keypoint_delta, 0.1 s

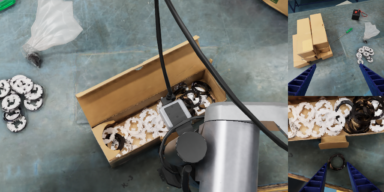R 72 714 155, -12 97 23, 90 1 44, 47. L -497 465 175, 11 60 79, 99 -1 -13, 103. Camera 727, -1 92 38, 100 1 0

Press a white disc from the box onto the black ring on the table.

R499493500497501497505500503
